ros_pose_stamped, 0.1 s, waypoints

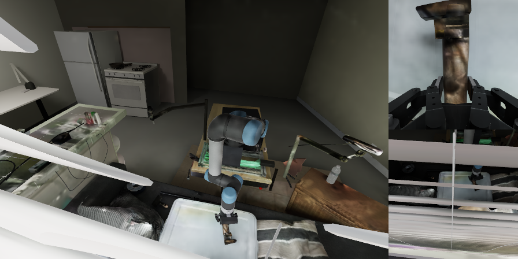R 461 6 -106, -6 1 -100, 25 -97 -2, 37. Camera 1152 -27 990, -82 -20 -53, -23 97 0
pose: {position: {x: 0.4611, y: 0.0061, z: -0.1055}, orientation: {x: -0.991, y: -0.128, z: 0.029, w: 0.008}}
gripper: {position: 0.0367}

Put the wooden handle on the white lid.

pose: {position: {x: 0.4637, y: 0.0172, z: -0.1440}, orientation: {x: -0.991, y: -0.130, z: 0.030, w: 0.009}}
gripper: {position: 0.0002}
